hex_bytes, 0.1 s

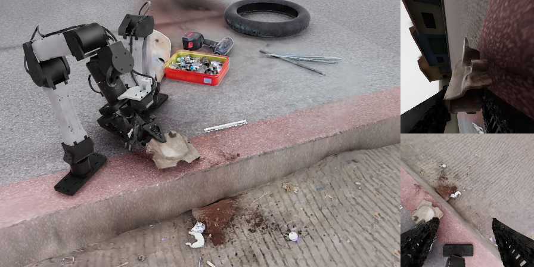R -164 569 795, 43 88 -21, -43 -1 -90, 94. L -136 816 1045, 69 33 -65, -24 94 23, 47. Camera 881, 0 59 80, 100 0 0

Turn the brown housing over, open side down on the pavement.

80080080080080080000080181180580C807803EEC
